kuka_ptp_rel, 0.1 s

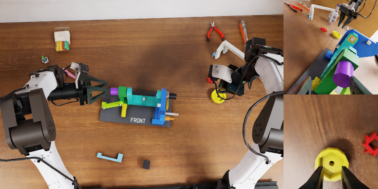R joints -13 115 87 -65 -17 -88, 366 -287 80, 1 30 -95, 96 -28 -7, 22. L joints 9 122 76 -61 81 79, 369 147 127, 12 -98 -14, -85 -18 49, 45. Camera 33 35 906, 36 -2 -93, -4 -100 1

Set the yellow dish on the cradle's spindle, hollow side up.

R: PTP_REL {A1 0.08, A2 0.11, A3 -0.23, A4 0.69, A5 0.79, A6 0.31}
R: GRIP(21.6)
L: GRIP(44.5)
